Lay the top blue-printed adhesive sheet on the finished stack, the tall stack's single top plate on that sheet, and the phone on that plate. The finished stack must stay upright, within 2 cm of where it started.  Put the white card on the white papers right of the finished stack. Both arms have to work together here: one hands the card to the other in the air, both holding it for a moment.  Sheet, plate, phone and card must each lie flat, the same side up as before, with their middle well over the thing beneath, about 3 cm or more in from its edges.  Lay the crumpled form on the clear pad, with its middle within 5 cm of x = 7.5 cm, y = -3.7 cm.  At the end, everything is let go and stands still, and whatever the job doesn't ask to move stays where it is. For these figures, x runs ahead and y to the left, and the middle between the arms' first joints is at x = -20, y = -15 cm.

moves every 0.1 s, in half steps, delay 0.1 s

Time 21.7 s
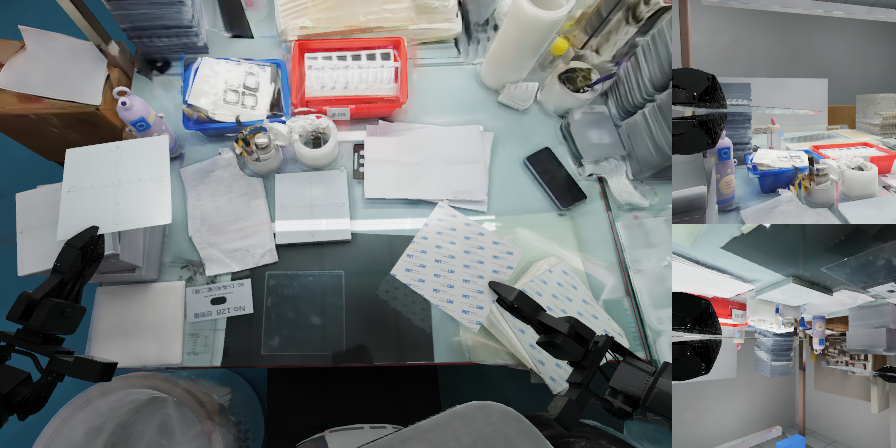C572 R567670273423507564495400504003e629612169 L400646293529507595498600494003e380579172

R478508518498494498498 L524514498
R478506518 L522514496
R478508518500494500498 L522514496
R477508516500494500498 L524514498
R478508518500494498498 L524514498
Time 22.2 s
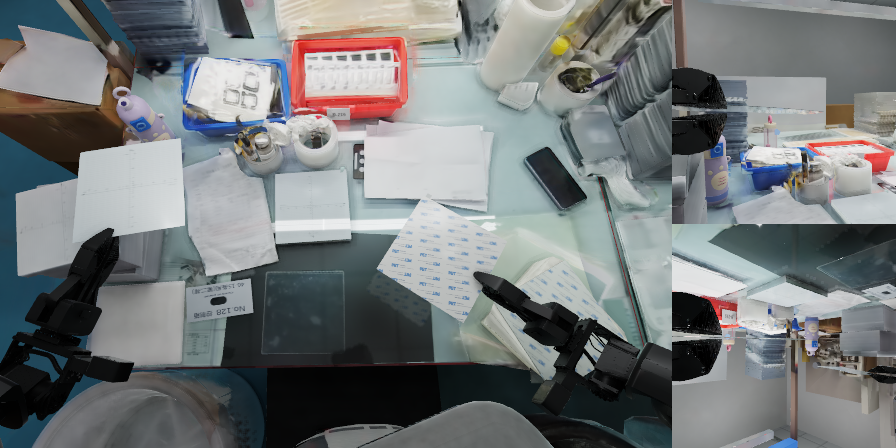C572 R561671277420507560494400504003e630615175 L405649293529507595498600494003e380580174

R478510518 L524514496500504500499
R478508518500494500498 L524514496
R477508516498494500498 L522514498
R478508518498494498498 L524514498
R477508518500494498498 L524514496
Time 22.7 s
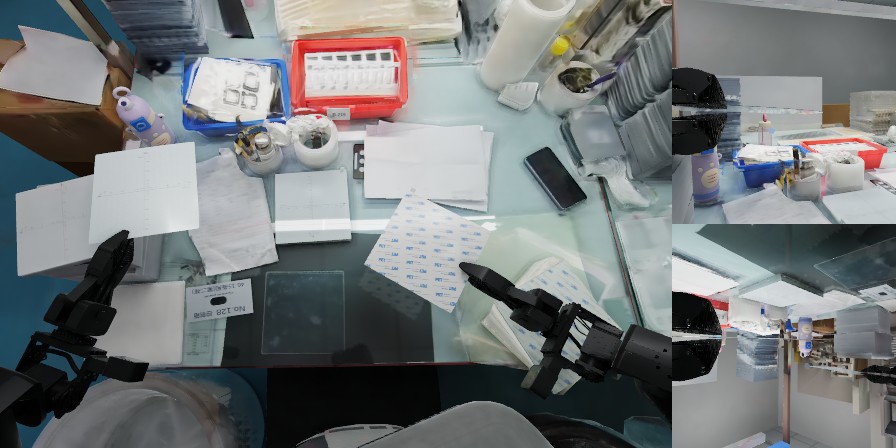C572 R555672282418508556494400505003e630619181 L410652292530506595497600494003e379581176

R478508518500494500498 L522514496
R479510516 L522514496
R480512519500496498498 L522514498
R479512516500494498498 L524514498
R478510518500494500498 L524514496
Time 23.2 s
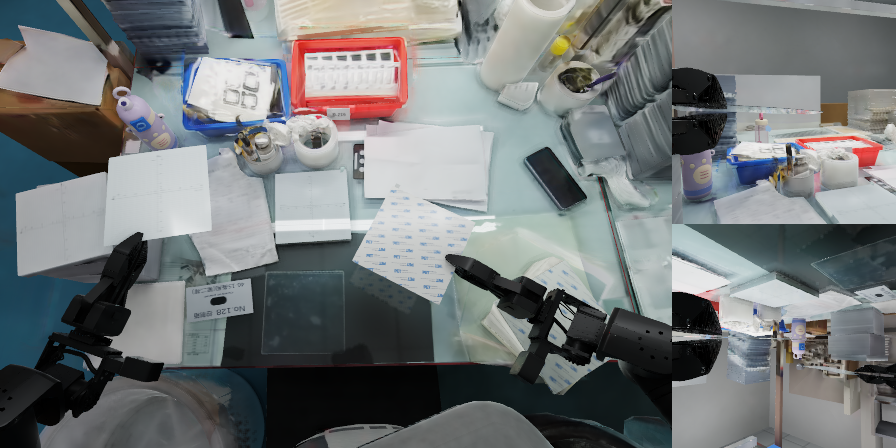C572 R550674286415508553493400504003e629624187 L414654292530506595497600494003e378583179

R477510518498494500498 L524514496498504498499
R476510520 L524514496
R478508520500496498498 L520514498
R479510516500494500498 L520514496
R480510519500494500498 L522514496
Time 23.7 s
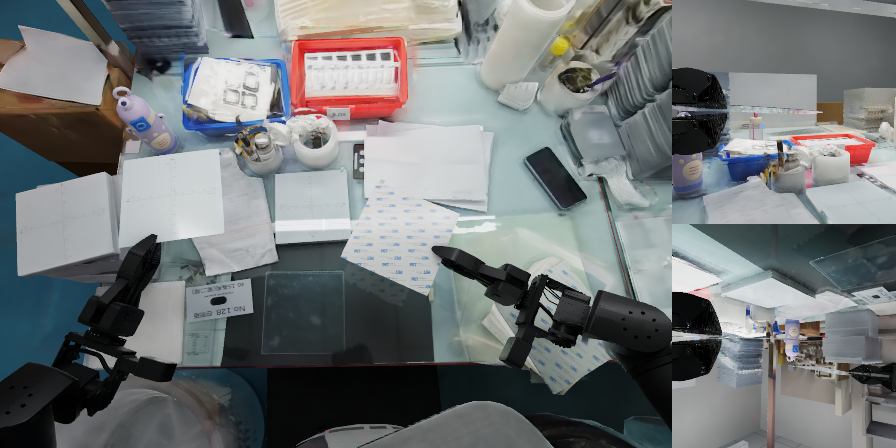C572 R544676290413508548493400504003e626629194 L419657292532507595498600494003e378585182

R478510518 L522514496
R478512518500496498498 L524514498
R479512514500494498498 L522514498
R478512518500494498498 L522514496
R478514518498494500498 L522516496
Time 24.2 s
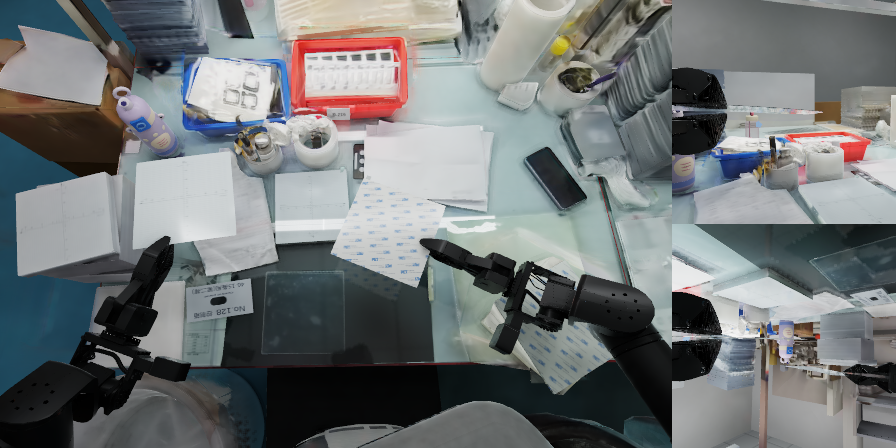C572 R539678295411509544492400503003e622633200 L424660292532506595498600494003e377587186

R478514518 L524516496
R480512519500496498498 L522516496500502500499
R479514516500494498498 L522516498
R478514518 L520516498
R478514518500496500498 L520516496
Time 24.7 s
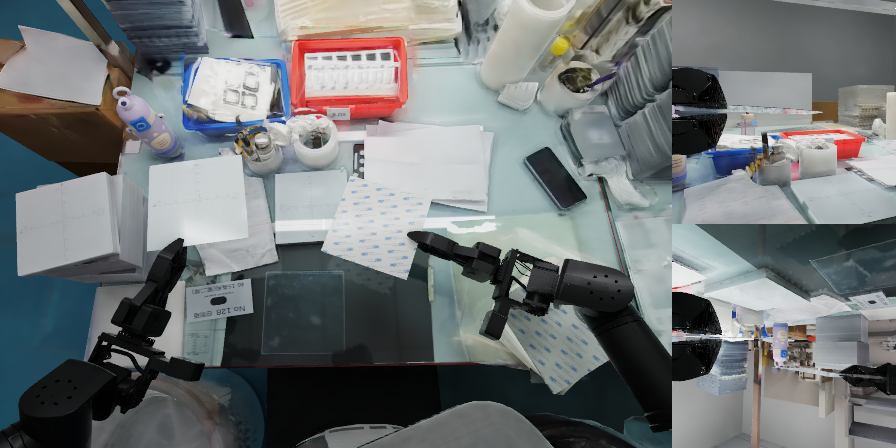C572 R533681299409509541492400503003e618637207 L428663292532506594497600494003e377590191

R479514514498494500498 L522514496498502500499
R480512519500494500498 L522516496
R478514518 L520516498
R479516516500496498498 L522516496
R479516514498494500498 L522514496
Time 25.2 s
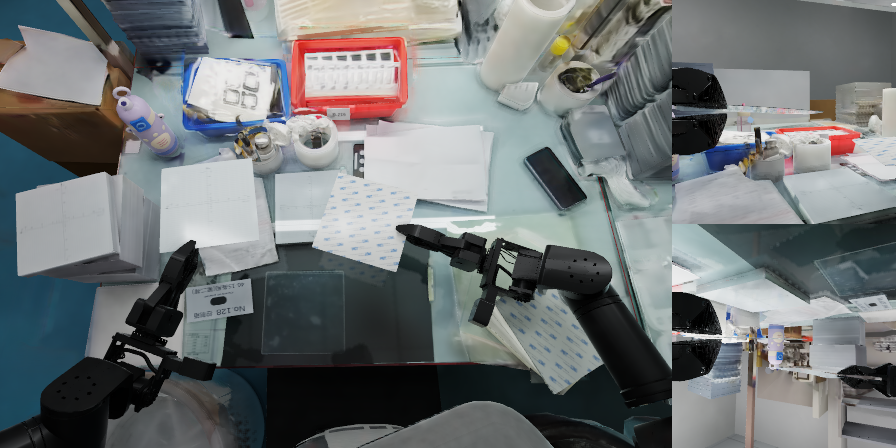C572 R528685303407509537491400503003e613640215 L433666291533506594497600494003e377592195

R481514517500494500498 L522514496498502498499
R480514519 L522516498
R479514516498496498498 L520516498
R479516514498494498498 L520518498500502502499
R480516519 L520518496
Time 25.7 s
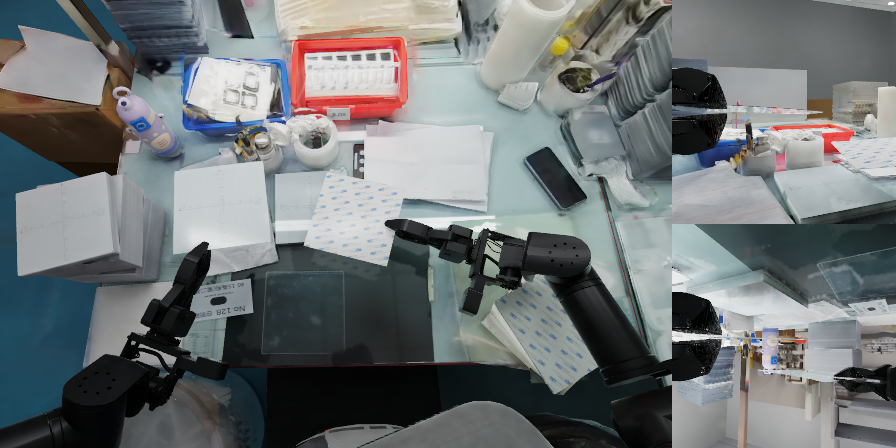C572 R523688307406510532491400503003e608641222 L438669291533506594498600494003e378596200

R479516516500496500498 L518516495
R479516514500494500498 L518516495
R481516517498494498498 L518516497
R481514517 L520516498498502500499
R479514516500496498498 L520516498
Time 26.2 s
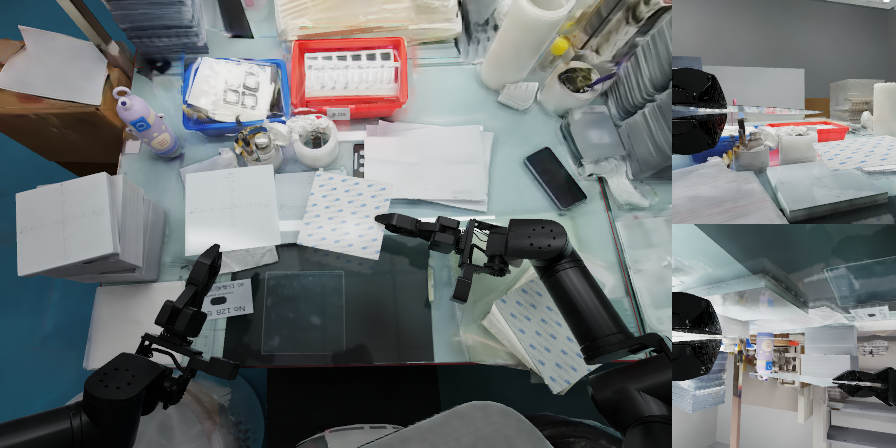C572 R518692311405510529490401503003e601641231 L442673291534507594497600494003e379599205

R479518514500494498498 L518516497
R481516517 L518516497
R481516517498496498498 L518516499
R481518515498494496498 L520516500
R481516517498494496498 L520516498500502500499
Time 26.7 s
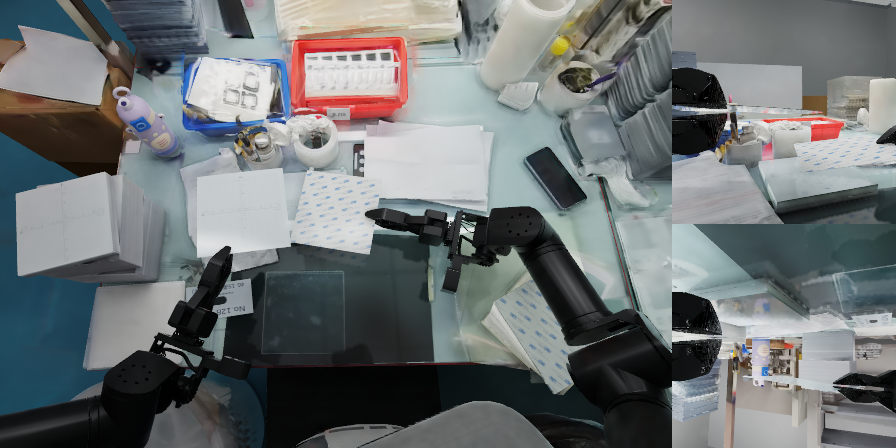C572 R514695314404512525489401503003e595640238 L446676291534507594497600493003e381602210

R481516515498496496498 L518514497
R481518515498496496498 L516516499
R483520515498496494498 L518514499
R485522515499496490498 L520514500
R489524511497496488498 L518516499500502500499
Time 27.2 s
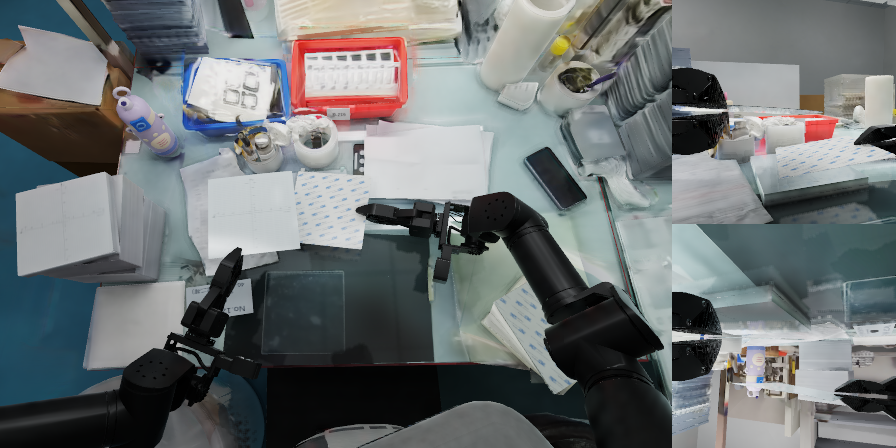C572 R508700318404517521483401504003e587637247 L451680291535507594497600494003e383607214

R494526506497498486498 L518516497
R498530502497500484498 L518516497
R504540496495500482498 L520516498
R509548491495500482498 L518514499
R503532490494500475516 L518514499
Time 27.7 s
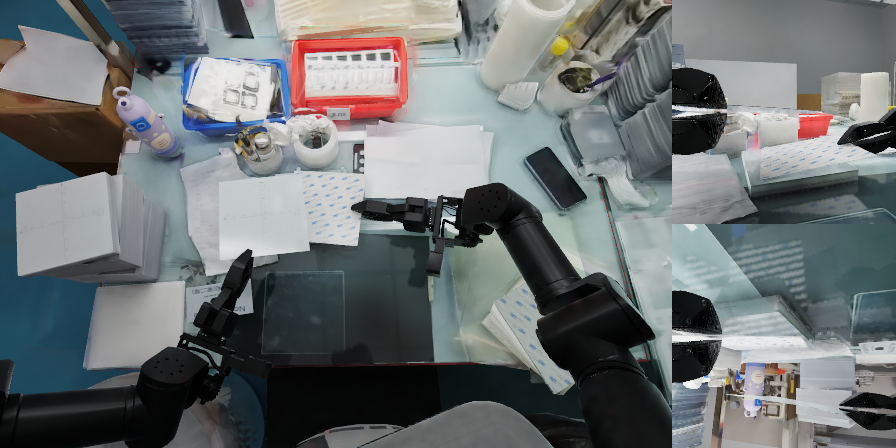C572 R507704320406527520474404505006e585636249 L455683291535507593497600494003e386611218

R499518492492498469515 L518514499500502500499
R515502493494498475518 L520516500
R524492500497500484512 L518518499
R534500499497502484507 L520518498
R526504496497500488500 L516514499
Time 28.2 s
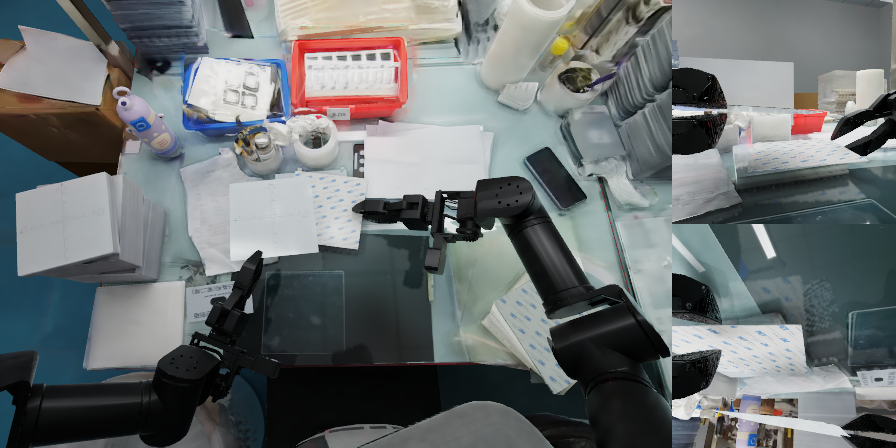C572 R509707319413547518454411510026e589637246 L459686291536507593497600494003e389615220

R514490497499500490537 L512510499
R508482501497500488537 L506506498
R504474500499500492527 L506506498
R504480500499500492510 L506506500
R506484498499500492500 L506506500
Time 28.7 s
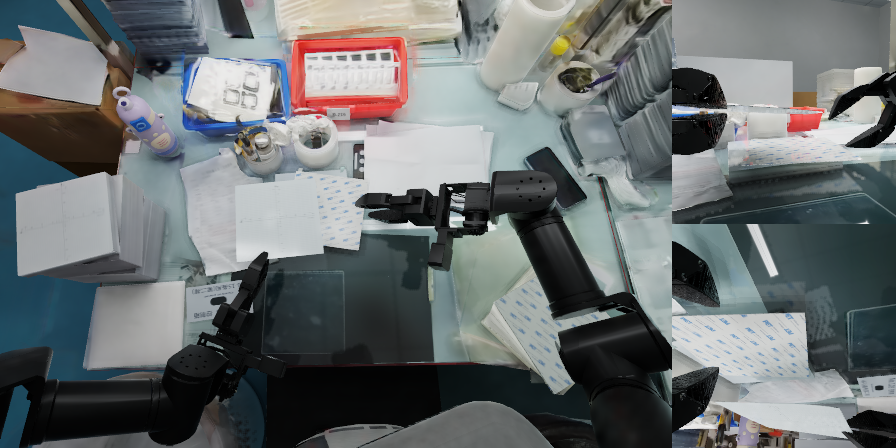C572 R512702319419556517446417511062e592638244 L462688291536507593497600494003e391617222

R506484500499500492500 L504504498
R506488498499500492500 L504504498
R504492498498500494500 L502504498
R504492498498500494530 L502504498
R504492498498500494530 L504504498
